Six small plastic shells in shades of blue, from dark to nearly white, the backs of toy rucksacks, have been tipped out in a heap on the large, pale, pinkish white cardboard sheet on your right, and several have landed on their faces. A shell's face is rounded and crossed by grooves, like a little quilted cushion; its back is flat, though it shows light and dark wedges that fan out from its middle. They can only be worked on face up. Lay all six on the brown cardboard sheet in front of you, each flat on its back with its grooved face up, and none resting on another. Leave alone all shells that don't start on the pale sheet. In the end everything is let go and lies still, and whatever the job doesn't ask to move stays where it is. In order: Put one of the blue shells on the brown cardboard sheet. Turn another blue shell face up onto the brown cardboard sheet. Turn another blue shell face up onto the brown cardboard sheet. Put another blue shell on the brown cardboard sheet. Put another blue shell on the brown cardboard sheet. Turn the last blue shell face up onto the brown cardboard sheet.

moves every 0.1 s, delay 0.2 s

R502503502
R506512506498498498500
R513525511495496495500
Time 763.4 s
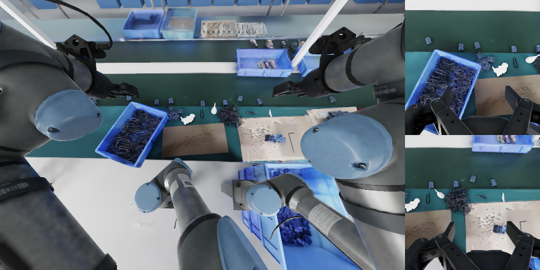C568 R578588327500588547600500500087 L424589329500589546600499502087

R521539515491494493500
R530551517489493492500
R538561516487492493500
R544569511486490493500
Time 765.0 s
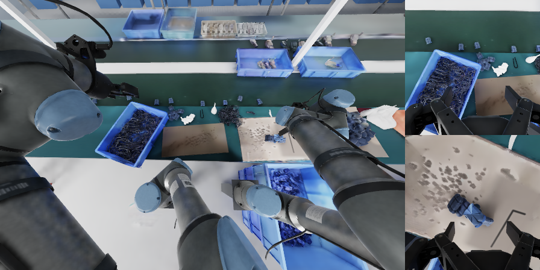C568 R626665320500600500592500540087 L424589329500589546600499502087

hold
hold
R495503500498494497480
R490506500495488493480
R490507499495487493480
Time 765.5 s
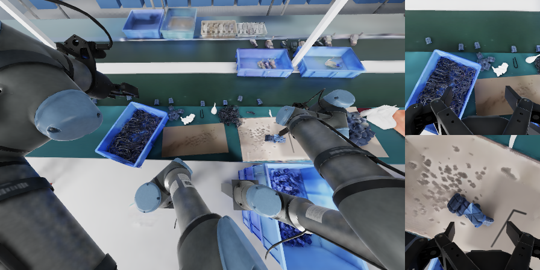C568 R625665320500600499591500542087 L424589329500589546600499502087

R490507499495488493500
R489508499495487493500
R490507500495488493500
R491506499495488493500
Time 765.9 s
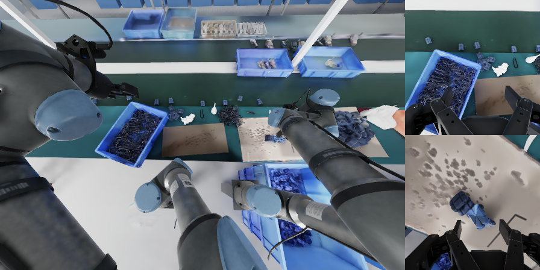C568 R621668320511599493582495557067 L424589329500589546600499502087

R490507499495487493500
R490507499495488493500
R490507499495488493500
R490508499494487492500
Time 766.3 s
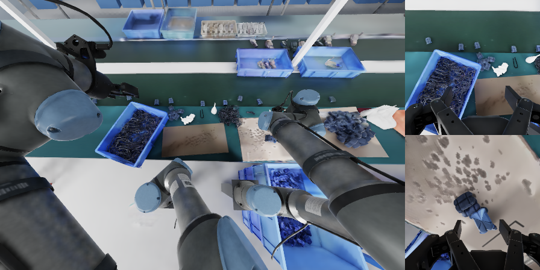C568 R617670320521597490571492570067 L424589329500589546600499502087

R490507499495488494500
R491508500495488494500
R490508499495487493500
R491508499495488493500
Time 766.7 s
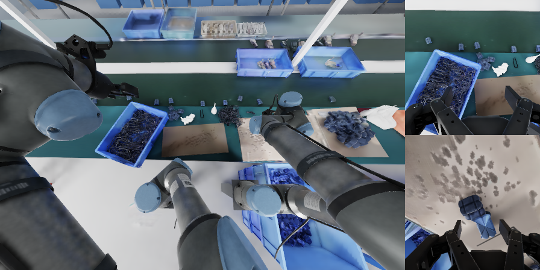C568 R614673320530595488560491580067 L424589329500589546600499502087

R491508499495488493500
R491509499494487492500
R491508499495488493500
R493510499495488493500
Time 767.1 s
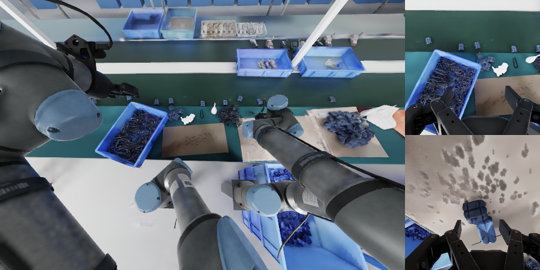C568 R610676320541590487544492589067 L424589329500589546600499502087

R494512499494486492500
R495511500495488493500
R501510499498494497500
R506511499
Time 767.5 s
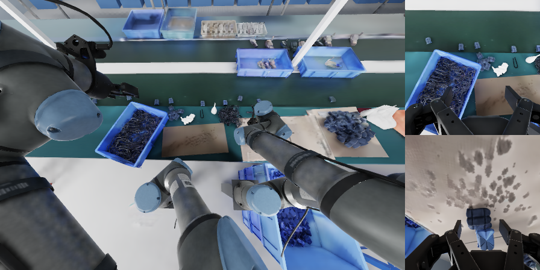C568 R608680320552585489528495596067 L424589329500589546600499502087

R507510498
R506507499
R504506499
R504506499
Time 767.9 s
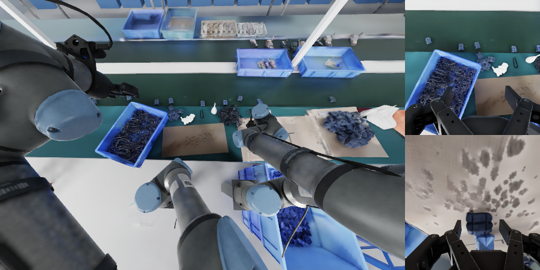C568 R609683319552585489527495596067 L424589329500589546600499502087

R503505499
R503504499
R503503499
R502502499500500499460
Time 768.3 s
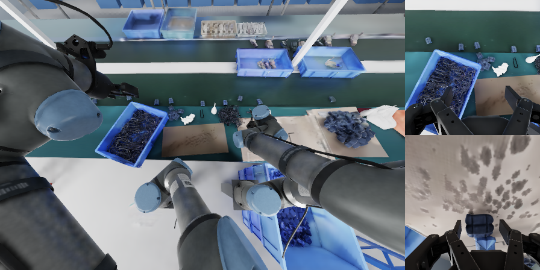C568 R610685319552585489527495596067 L424589329500589546600499502087

R502501499500500499460
R501501500500500500460
R501501500500500500460
R500501500500500500460
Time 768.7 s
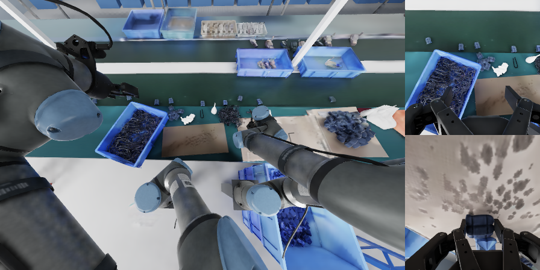C568 R611685319552585489527495596047 L424589329500589546600499502087

R500501499500500500460
R498492500500500500460
R496483500
R490470502
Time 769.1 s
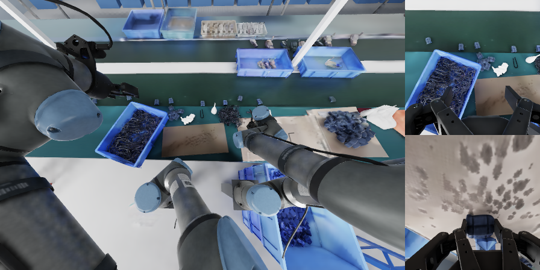C568 R611685319552585489527495596047 L424589329500589546600499502087

R485465502
R478465503
R475470503
R474476504
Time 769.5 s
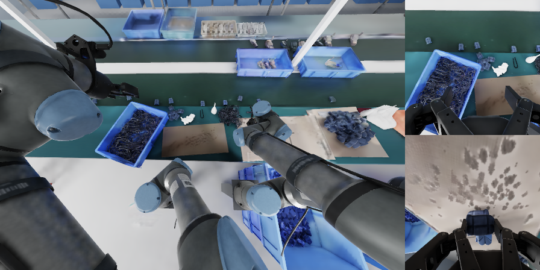C568 R606673320552585489527495596047 L424589329500589546600499502087

R476478504
R478481503
R479483503
R487490501
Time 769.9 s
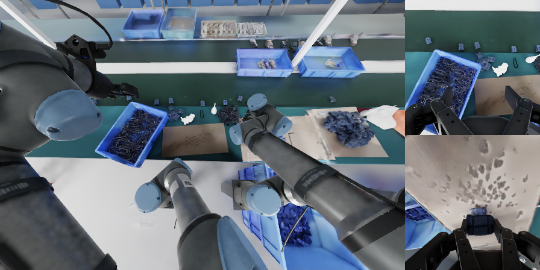C568 R597664321552585489527495596047 L424589329500589546600499502087

R495496501
hold
hold
hold
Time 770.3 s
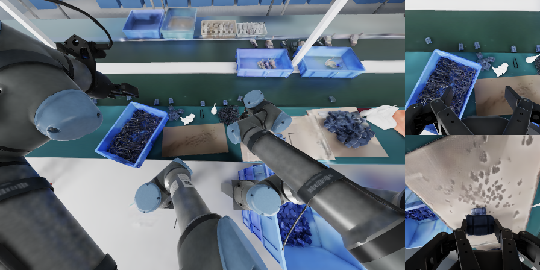C568 R594662321552585489527495596047 L424589329500589546600499502087

R489503506501500502490
R457510521503497509490
R410518540505494518490
R365524550506490527490
R403516533504493519490
R385515526503490522490
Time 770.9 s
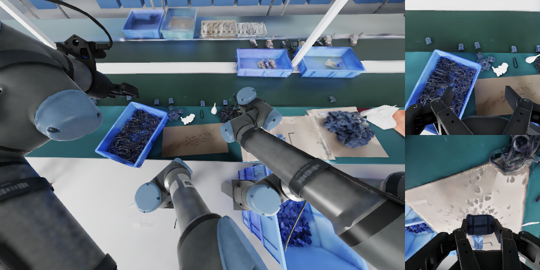C568 R566668333535594497522495597047 L424589329500589546600499502087

R356513520502487527490
R374511515501488523490
R381506501499488522490
R377502490499487523490
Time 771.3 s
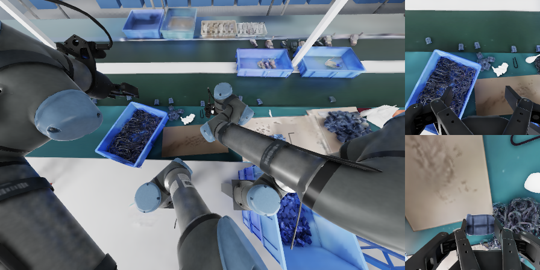C568 R518673342504600503509497600047 L424589329500589546600499502087

R394502490499489520490
R425500486498492514490
R450499489498494509490
R459499490499495507490
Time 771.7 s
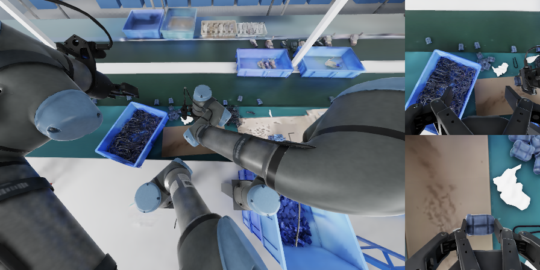C568 R485673339482598501497499600047 L424589329500589546600499502087

R491500497
hold
hold
hold
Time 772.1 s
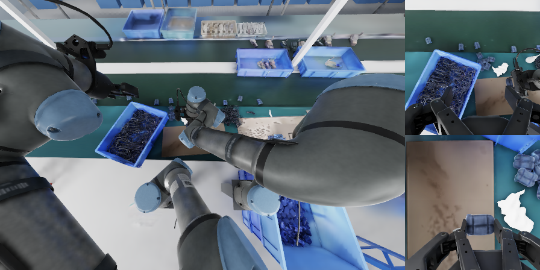C568 R475673336476597499493499600047 L424589329500589546600499502087

R500506500
R500512500
R500512500
R500512499
R500514499
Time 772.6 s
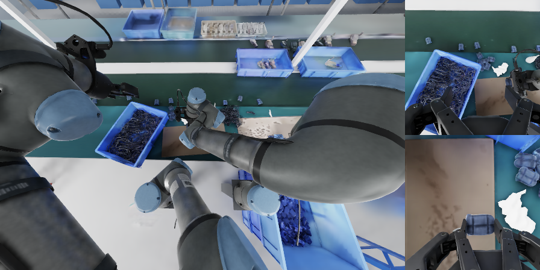C568 R475676336476597499493499600047 L424589329500589546600499502087

R500517499
R500516499
R500514499
R501513499
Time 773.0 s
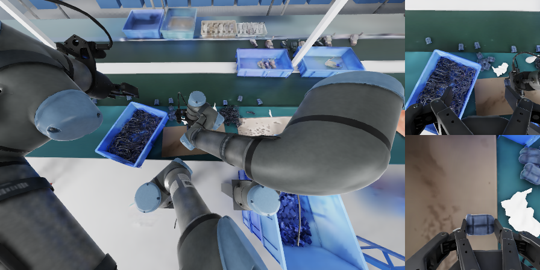C568 R475681336476597499493499600047 L424589329500589546600499502087

R501512500
R501511500
R500509500
R500508500
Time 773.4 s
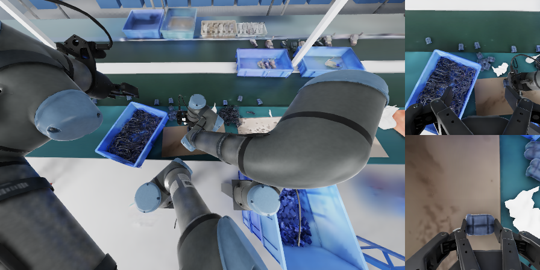C568 R475685336476597499493499600047 L424589329500589546600499502087

R500506500
R501505499
R501503499500500500514
R500503499500500500512
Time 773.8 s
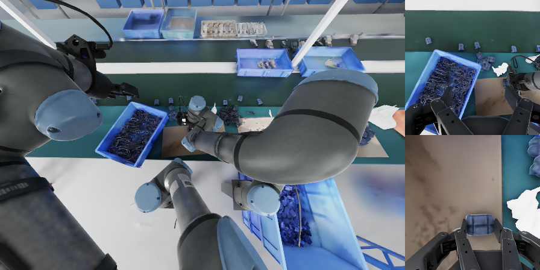C568 R475687336476597499493499600047 L424589329500589546600499502087

R500502500500500500512
R500501500500500500508
R501492500
R500483500
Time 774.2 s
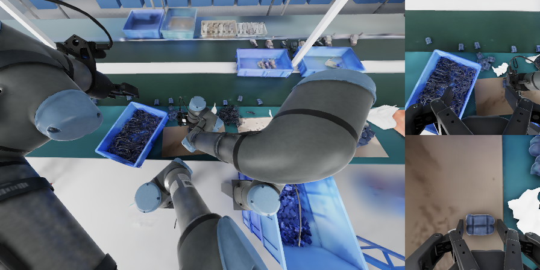C568 R475687336476597499493499600060 L424589329500589546600499502087

R505469500500500500528
R510462499500500500529
R517462499500500500528
R519467498500500500515
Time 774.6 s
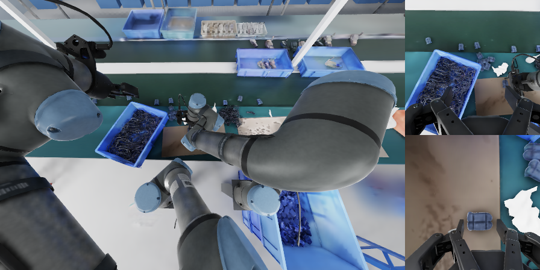C568 R477678336476597499493499600072 L424589329500589546600499502087

R520474498
R519477497
R512487499
R505494500
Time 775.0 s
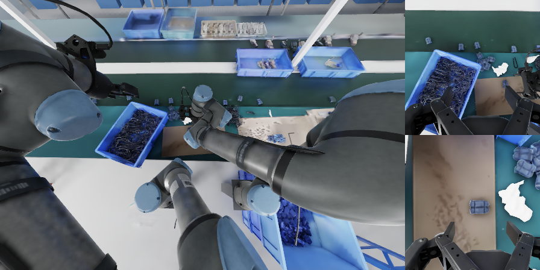C568 R483668335476597499493499600087 L424589329500589546600499502087

hold
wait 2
R511501504500501499500
R541503516503503495500
R585505529506507490500
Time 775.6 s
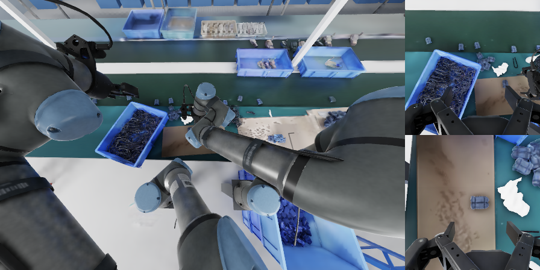C568 R485666335476597499493499600087 L424589329500589546600499502087

R628506534508510484500
R660506525507513479500
R609503512504508485500
R618502498502509484500
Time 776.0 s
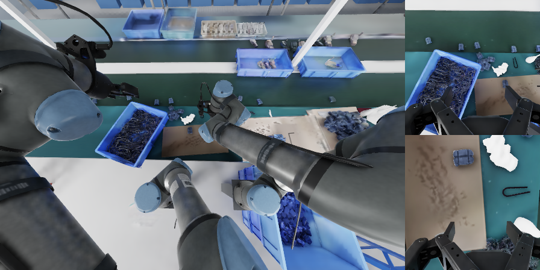C568 R527669346494599509503491600087 L424589329500589546600499502087

R639501482500510481500
R621500483500509484500
R609497470498508484500
R611496455496508483500
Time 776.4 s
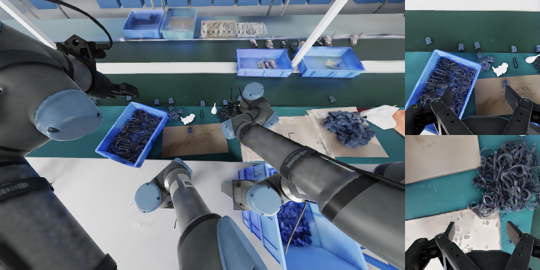C568 R574669342518598509513488598087 L424589329500589546600499502087

R596496460496507486500
R573496460496506489500
R562496461495505490500
R560496459495505490500
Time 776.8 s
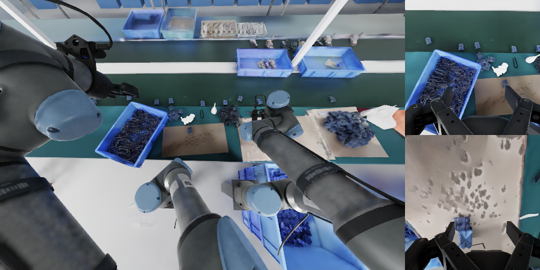C568 R604668329534594503519490598087 L424589329500589546600499502087

R525498482498502496500
R505500495
hold
hold
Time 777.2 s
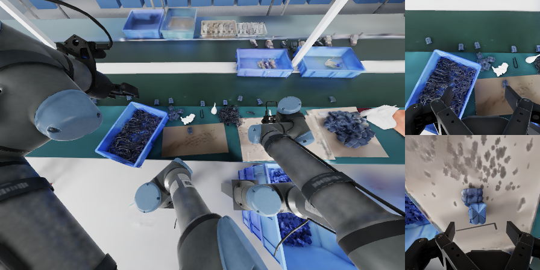C568 R619667319541591498523492597087 L424589329500589546600499502087

hold
hold
R503505500500500500465
R505510500499500501465
R507515500499500501465
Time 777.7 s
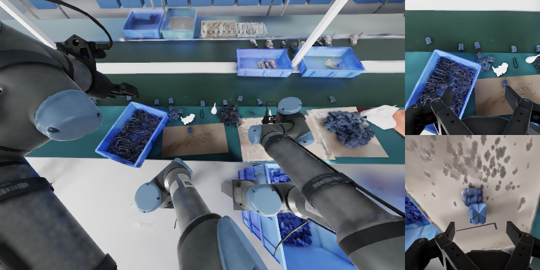C568 R619667319541591498523492597087 L424589329500589546600499502087

R507515500499500501482
R507516499
R507515499499500501500
R505513499
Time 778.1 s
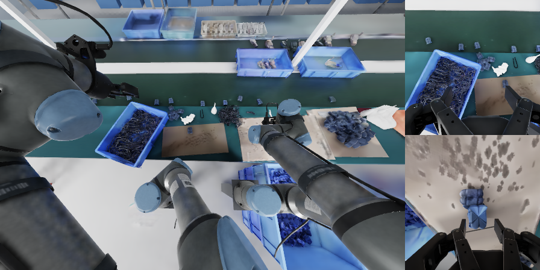C568 R622673319541591497523493597052 L424589329500589546600499502087

R504510500
R503508500
R503506499
R503505499
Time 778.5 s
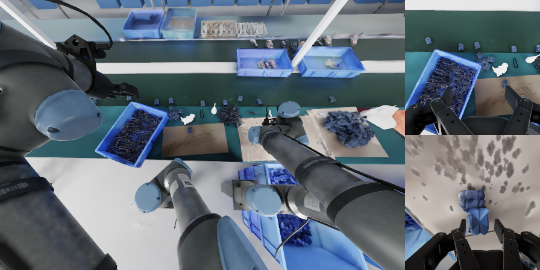C568 R624677319540592497523493597052 L424589329500589546600499502087

R502504499
R502504500
R501502500500500500460
R501502500500500500460
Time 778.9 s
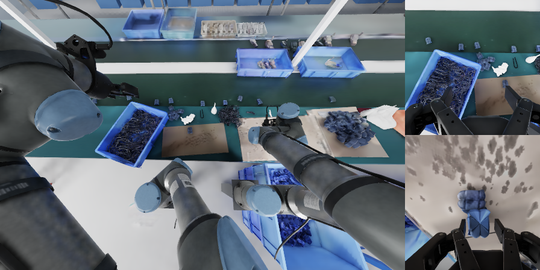C568 R624678319540592497523493597052 L424589329500589546600499502087

R500501499500500500460
R500501499499500500464
R500500499499500500464
R500500499499500500464
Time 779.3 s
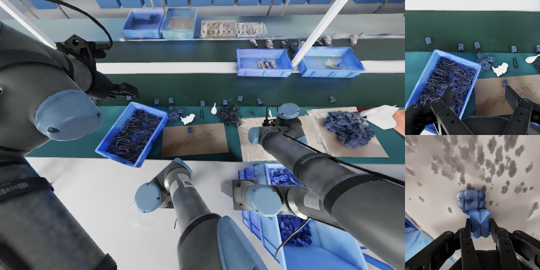C568 R624678319540592497523493597035 L424589329500589546600499502087

R499492500
R498483500
R487472502496504506490
R476468503492508511490
